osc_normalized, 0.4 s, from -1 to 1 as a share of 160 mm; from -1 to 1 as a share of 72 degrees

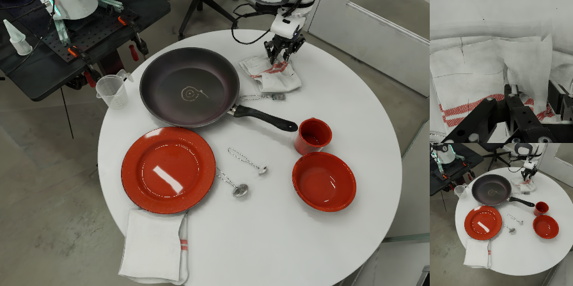R 639 331 36, -1 0 -100, 54 84 -1, 38. Camera 922 -329 741, -30 35 -89, 75 67 1

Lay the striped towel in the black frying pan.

[-0.001, -0.003, 0.178, 0.000, 0.000, 0.000, 1.00]
